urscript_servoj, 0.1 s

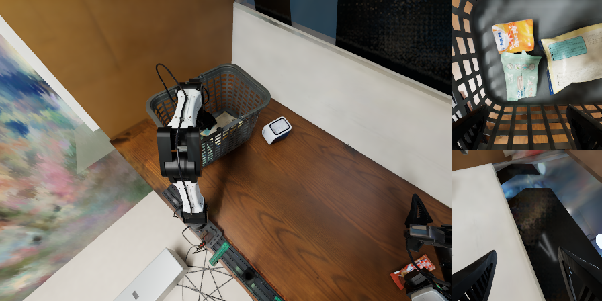R joints -14 92 48 79 -58 -47, 406 -195 365, 63 72 29, -4 -35 94, 73. L joints 44 99 85 -72 0 -35, 237 480 159, 6 6 -100, 98 -20 4, 88. Camera -44 64 819, 38 36 -85, 69 -72 0
servoj([-0.2391, 1.6100, 0.8348, 1.3801, -1.0044, -0.8182]) # right
rq_move(63) # right
servoj([0.7723, 1.7199, 1.4818, -1.2556, 0.0055, -0.6105]) # left
rq_move(22) # left

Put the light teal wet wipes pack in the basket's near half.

rq_move(64) # right
servoj([0.7362, 1.6160, 1.6404, -1.2954, 0.0116, -0.6227]) # left
rq_move(21) # left
